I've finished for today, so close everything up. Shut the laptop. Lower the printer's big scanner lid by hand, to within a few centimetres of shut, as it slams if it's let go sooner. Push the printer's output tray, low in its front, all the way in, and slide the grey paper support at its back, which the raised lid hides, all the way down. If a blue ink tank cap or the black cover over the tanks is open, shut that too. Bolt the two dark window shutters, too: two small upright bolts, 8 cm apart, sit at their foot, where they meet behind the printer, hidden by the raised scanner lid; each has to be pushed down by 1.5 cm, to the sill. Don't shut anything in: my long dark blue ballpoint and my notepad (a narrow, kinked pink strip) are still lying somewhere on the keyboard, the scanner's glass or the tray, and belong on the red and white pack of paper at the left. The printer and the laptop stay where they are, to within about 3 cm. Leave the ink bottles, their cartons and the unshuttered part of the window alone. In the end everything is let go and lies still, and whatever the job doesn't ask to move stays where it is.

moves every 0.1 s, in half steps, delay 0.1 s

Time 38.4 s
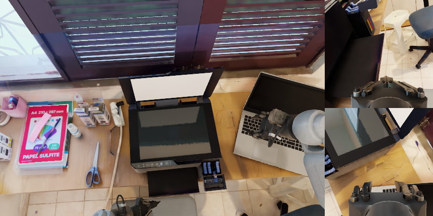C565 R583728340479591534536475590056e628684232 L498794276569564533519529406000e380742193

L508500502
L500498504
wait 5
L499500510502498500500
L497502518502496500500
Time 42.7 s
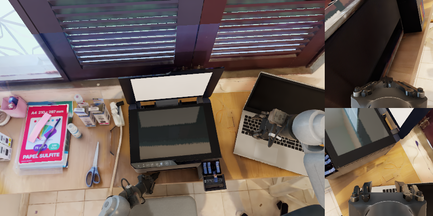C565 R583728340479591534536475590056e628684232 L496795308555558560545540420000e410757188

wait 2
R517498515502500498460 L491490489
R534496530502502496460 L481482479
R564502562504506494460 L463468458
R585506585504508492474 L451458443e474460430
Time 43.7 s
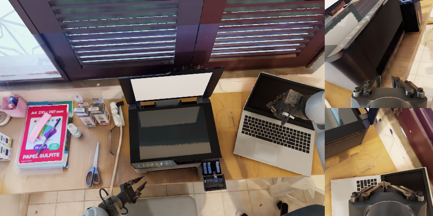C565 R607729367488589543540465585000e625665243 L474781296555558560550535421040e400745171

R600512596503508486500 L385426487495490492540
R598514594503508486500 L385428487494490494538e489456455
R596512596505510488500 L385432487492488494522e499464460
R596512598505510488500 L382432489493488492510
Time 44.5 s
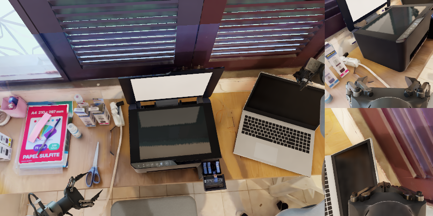C565 R640733402503587550542454578000e608658276 L430754292552557564567520429089e397733159

R508564537 L372450496491466487500e493484492
R506560528 L372452498491462485500e487480491
R501544520 L380460496489464485500
R499530514 L388462497491466485500
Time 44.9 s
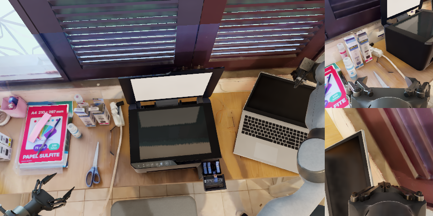C565 R643744409505586550542453577000e600667287 L401743291539557572586506450089e394729158

R499514508 L424472499495478490500e467450482
R500504502 L452488497494488496500
L482498495496496498500
L496502496
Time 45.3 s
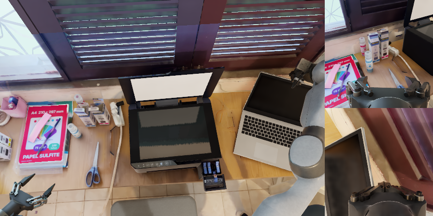C565 R642746410505586550542453577000e598670289 L390738291532557575592501460089e390723156

L504502498e498490494
L504502498e496490496
L504502498
L506502498
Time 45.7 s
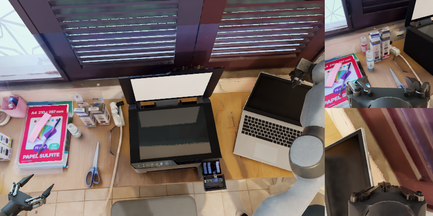C565 R642746410505586550542453577000e599669289 L390739291532557575592501460089e389721155

L504500500
L504500500
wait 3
R497498488
R494496476
R485490455
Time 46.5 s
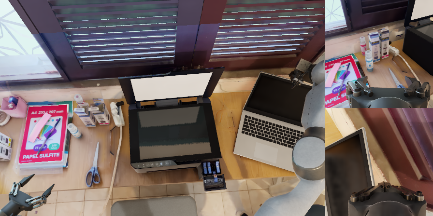C565 R642746408506586550542453577000e602666284 L390739291533557575591500460089e389721155

R480486443
R472482432
R471488422
R468494410
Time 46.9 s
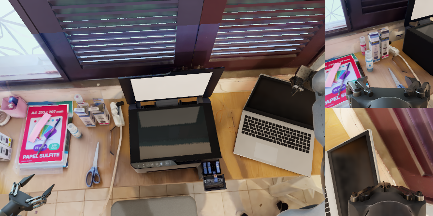C565 R639741397507585551542451576000e613660269 L390739291533557575591500460089e389721155

R464500402
R462512395498498506500
R461520391496498506500
R459532387496500506500
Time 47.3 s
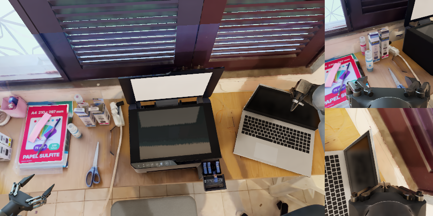C565 R633738380507585552541450576000e623665249 L390739291533557575591500460089e389721155

R459542387496500506500
R459554391496500508500
R456544409499500508500
R457546415501500508500
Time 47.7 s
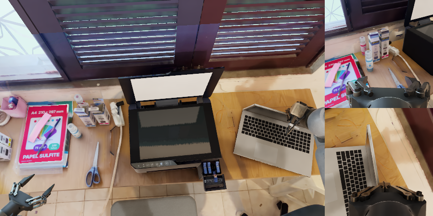C565 R628744361508587550541452578000e628682232 L390739291533557575591500460089e389721155

R459552415502500506500
R463564418e479586419
R465572420e477562420
R475582422
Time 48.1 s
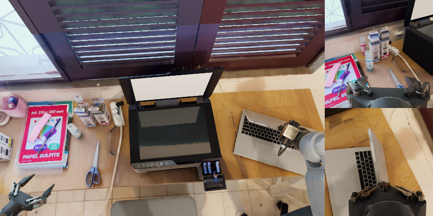C565 R621755344506586551542451577000e624705216 L390739291533557575591500460089e389721155

R476586428
R478592436
R481594445
R485588455
